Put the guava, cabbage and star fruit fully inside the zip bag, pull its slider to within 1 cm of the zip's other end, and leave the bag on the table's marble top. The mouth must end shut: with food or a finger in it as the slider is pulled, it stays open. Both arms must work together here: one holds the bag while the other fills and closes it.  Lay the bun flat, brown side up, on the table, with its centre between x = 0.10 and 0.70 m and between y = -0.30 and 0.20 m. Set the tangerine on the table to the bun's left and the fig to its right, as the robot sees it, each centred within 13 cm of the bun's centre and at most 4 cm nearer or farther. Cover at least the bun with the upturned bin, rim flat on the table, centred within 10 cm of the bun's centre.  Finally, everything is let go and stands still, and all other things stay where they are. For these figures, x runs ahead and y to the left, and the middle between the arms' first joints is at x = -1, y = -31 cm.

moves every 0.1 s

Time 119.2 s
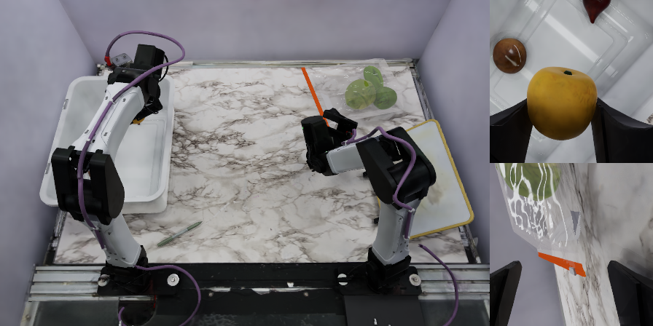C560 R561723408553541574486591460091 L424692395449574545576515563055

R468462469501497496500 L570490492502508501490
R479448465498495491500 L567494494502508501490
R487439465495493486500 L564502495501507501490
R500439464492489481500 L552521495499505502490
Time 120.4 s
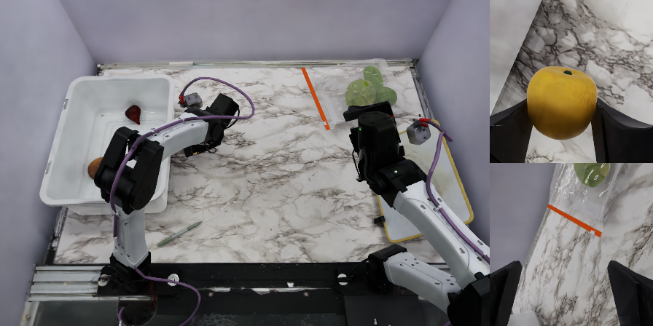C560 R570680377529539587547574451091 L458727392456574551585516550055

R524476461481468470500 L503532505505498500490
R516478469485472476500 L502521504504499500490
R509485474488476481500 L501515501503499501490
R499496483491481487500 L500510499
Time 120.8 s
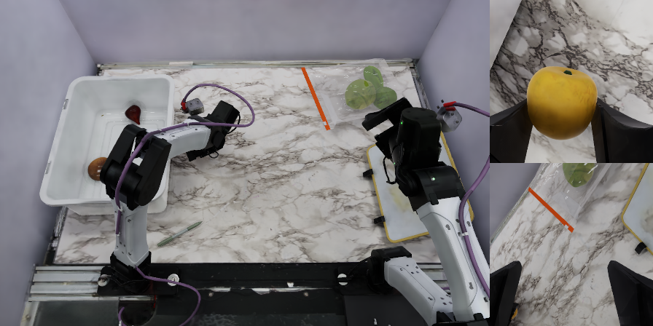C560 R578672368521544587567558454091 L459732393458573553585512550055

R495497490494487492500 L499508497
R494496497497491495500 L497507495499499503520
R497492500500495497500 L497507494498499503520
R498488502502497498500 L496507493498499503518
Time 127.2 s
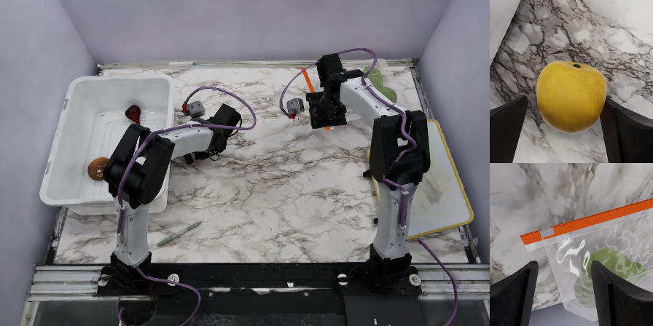C560 R562721414494595532484467593057 L458734393455572553585515551074

R491509491495496500500
R491509490495496500500
R491509490495496500500
R492509490495496500500
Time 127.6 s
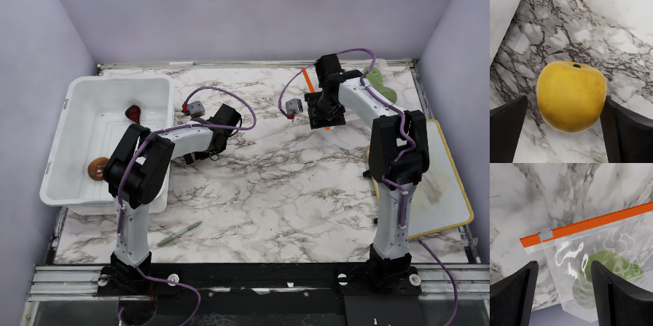C560 R560721414494595532483467593057 L458734393455572553585515551074

R495508491495497500500
R499507492496499500500
R501505493496499500500
R500503495
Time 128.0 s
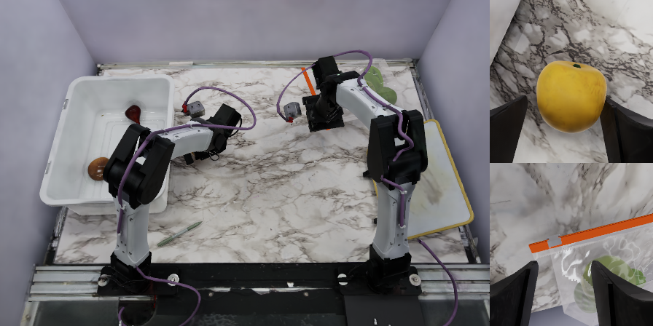C560 R560723412494596529480471594057 L458734393455572553585515551074

R500501497
hold
hold
hold
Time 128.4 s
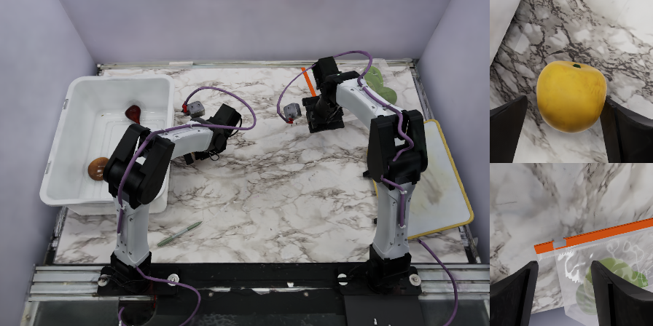C560 R559723411494596527480472594057 L458734393455572553585515551074

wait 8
R502503500
R502507498
R504514496
R506520494
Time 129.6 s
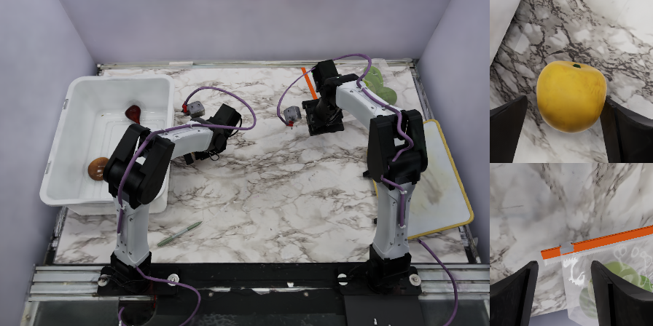C560 R560727410494597525480474594057 L458734393455572553585515551074

R505517497
R503512502504501501500
R501506506505501501500
R501507505504501501500
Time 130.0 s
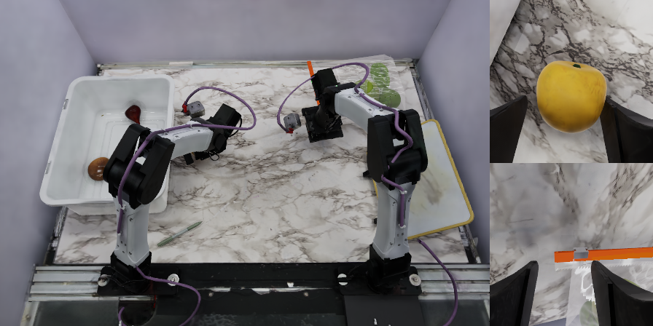C560 R560731409494596526479474594057 L458734393455572553585515551074

R502505503
R502504502
R502502502
R502501501
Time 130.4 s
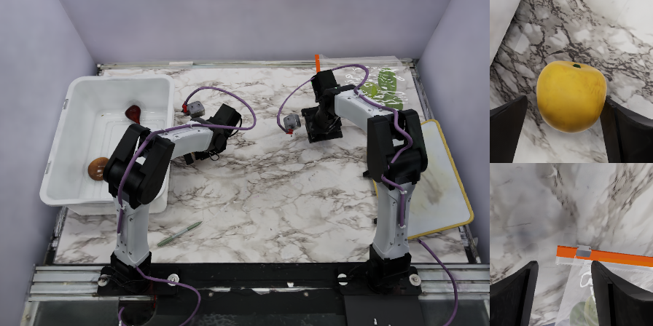C560 R560732409493596527479472594057 L458734393455572553585515551074

R503501501
R503502500
R503501500
R502500500
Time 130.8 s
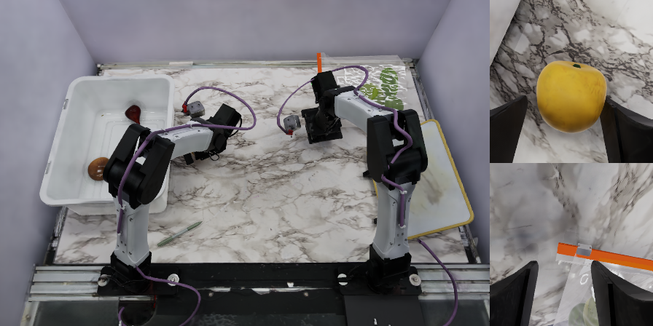C560 R560733409493596527479472594057 L458734393455572553585515551074

R502498501
R502498501
R501498501
R501498500
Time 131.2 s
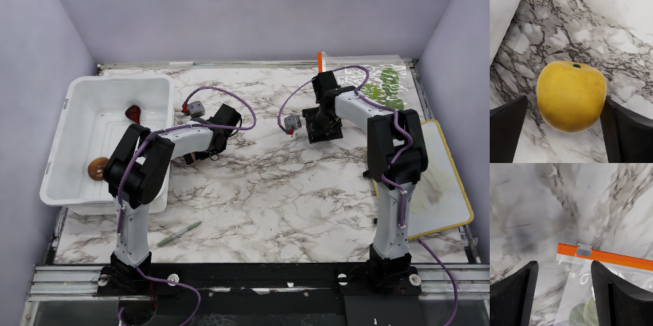C560 R560733409493596528480471594057 L458734393455572553585515551074

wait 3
R500496500
R500494500
R499491500501500500500
R498487500503501501500
R495487500508502502500
R492487500513503503500
R489487501517503503500
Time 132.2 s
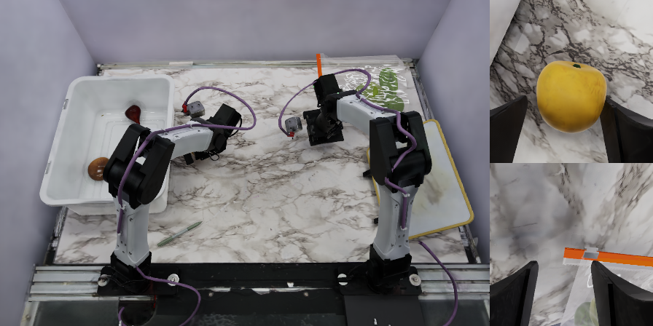C560 R561733407493595531481468593057 L458734393455572553585515551074

R487487507519504504500
R485486511517503503500
R485486513514502503500
R487485512511501502500
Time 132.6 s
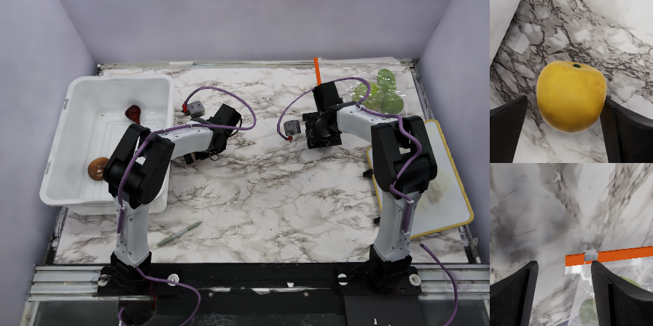C560 R559733408492591541484458589057 L458734393455572553585515551074

R490486509508501502500
R491488506506501501500
R492490504505501501500
R492491502504500501500
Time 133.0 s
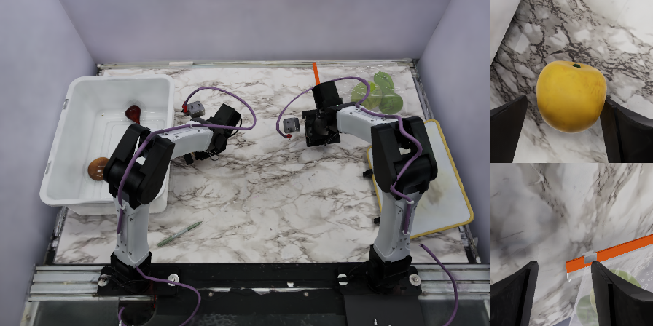C560 R559732409492589545485454588057 L458734393455572553585515551074

R493492501
R495494501
R498495502
R500497502
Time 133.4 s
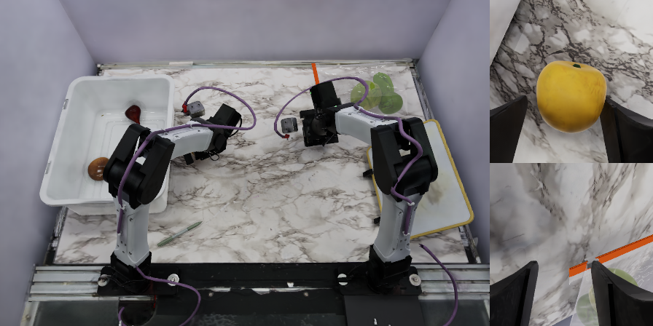C560 R557731409491588546485453587057 L458734393455572553585515551074

R500497503
R500498502
R500498502
hold
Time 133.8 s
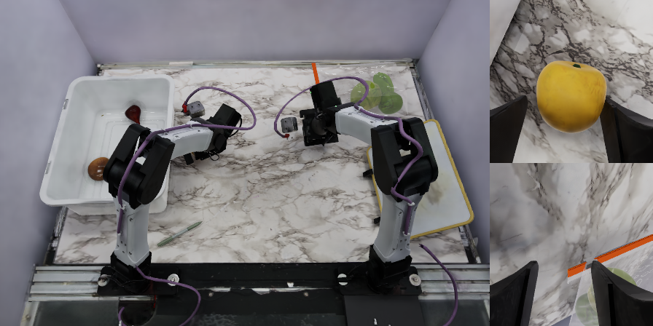C560 R557730409491588547485452587057 L458734393455572553585515551074

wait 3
R501497501
R501496502
R501496507500503500500
R501496511500506500500
R501498514500507500500
R501504513499507499500
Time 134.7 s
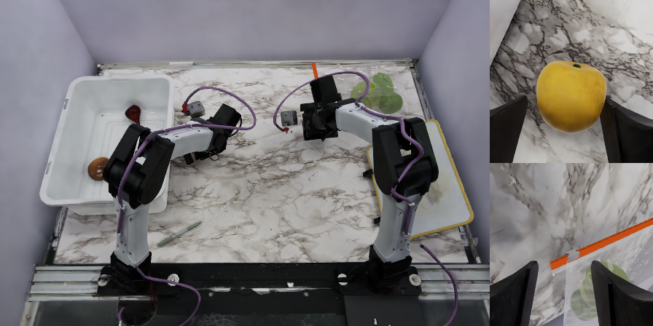C560 R557727412492586550488449585057 L458734393455572553585515551074

R501516506496505499500
R502526500494503498500
R501525498494501498500
R501519498495501498500
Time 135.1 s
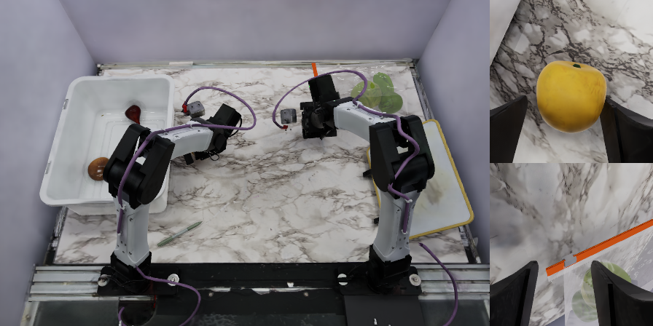C560 R557728414493586550491449586057 L458734393455572553585515551074

R500516499496501499500
R500515499496501499500
R500515499496500499500
R500515499496500499500
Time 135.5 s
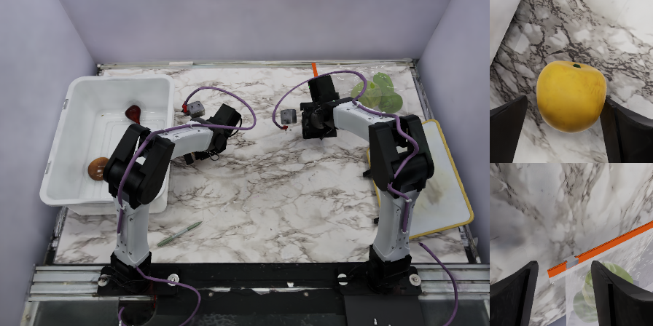C560 R557729414494587549492450586057 L458734393455572553585515551074

R500513499497500499500
R500507500
hold
hold
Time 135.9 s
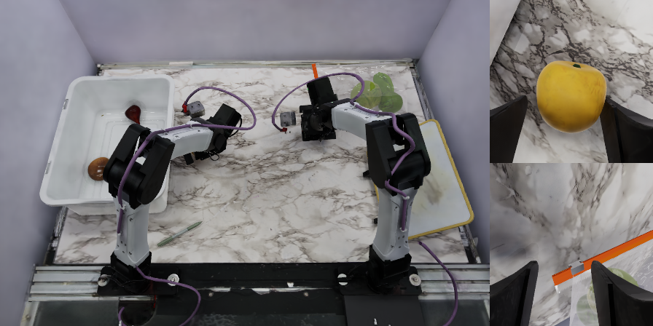C560 R557732414495588548491452587057 L458734393455572553585515551074

hold
hold
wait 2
R500501499500500497500
R500501499500500494500
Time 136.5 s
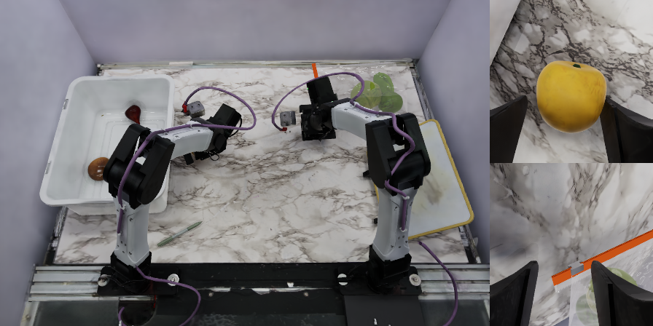C560 R557732414495588548491452587057 L458734393455572553585515551074

R499501499500500490494
R500501499500500487494
R500500499500500487492
R502500497500500487500
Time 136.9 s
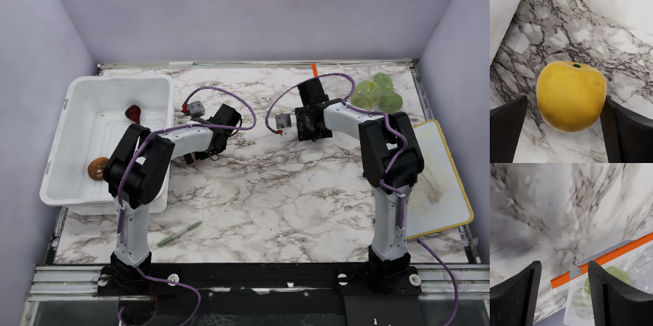C560 R556732414502587549487452587050 L458734393455572553585515551074

R504499497500500490491
R505498497500500493493
R505497497500499496489
R504497497500499497493
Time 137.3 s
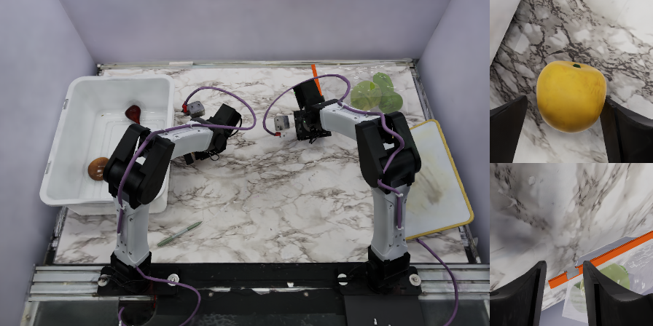C560 R556732414508587549485453587038 L458734393455572553585515551074

R503497497499499497489
R503497496499499497493
R503496496499499498487
R503497495499499498489
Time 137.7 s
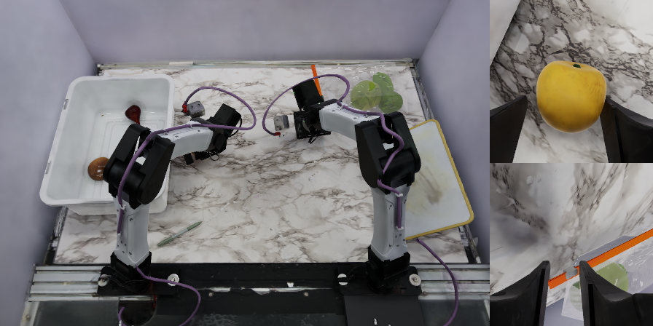C560 R556731414509586550484452586032 L458734393455572553585515551074

R503497495499499498486
R504498492498499498488
R504499491497499498489
R505500490496499498490
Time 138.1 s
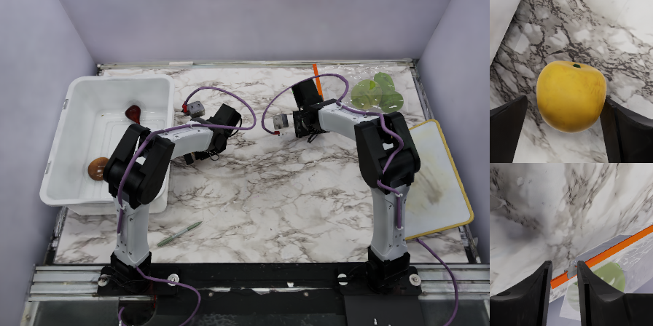C560 R555730415509585552484450585028 L458734393455572553585515551074

R505500490496499499491
R505500490496499499491
R505501490496499499490
R505501490496499499490
R505501491496499499490
